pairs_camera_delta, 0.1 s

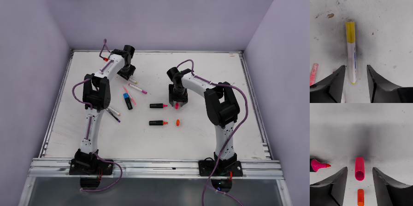R 123 5 1049, 1 34 94, 100 0 -1, 45. L -156 -162 1132, -19 14 97, 51 -83 22, 36. Camera 954, 0 -48 -88

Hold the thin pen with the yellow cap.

R: grip=+1 | L: position x=+0 y=+8 z=+9 rotation rx=-0.6 ry=-0.2 rz=+0.1 grip=+1
